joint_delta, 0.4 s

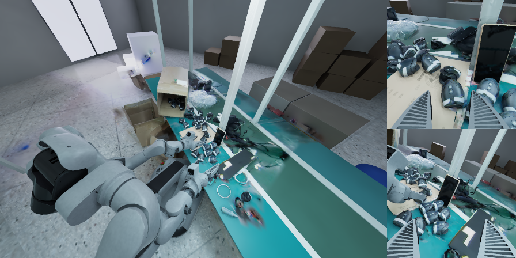R joints -156 5 4 -166 -21 -23 16, 356 -255 186, 92 1 -40, 14 -94 31, 119. L joints 82 -3 39 -111 -23 51 41, 575 -96 70, 82 -18 -54, -20 -98 2, 72. Camera -2 -358 871, 59 33 -73, 50 -87 1

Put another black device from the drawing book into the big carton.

L485485501548507470501502
